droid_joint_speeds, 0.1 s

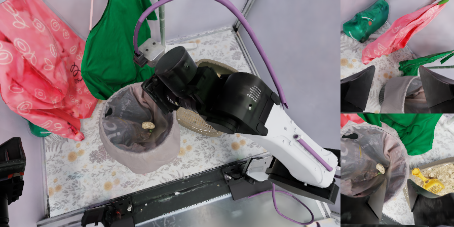R joints 43 101 125 -67 8 7, 320 -27 355, 62 39 -67, 54 -84 2, 41. L joints -5 49 82 -52 -24 -48, 241 334 415, 89 35 -30, 46 -65 61, 87. Camera 144 -1 767, 26 -7 -96, -27 -96 0

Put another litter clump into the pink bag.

[-0.21, -0.27, -0.42, 0.17, 0.26, 0.16, 0.54, 0.00, 0.00, 0.00, 0.00, 0.00, 0.00, 0.00]
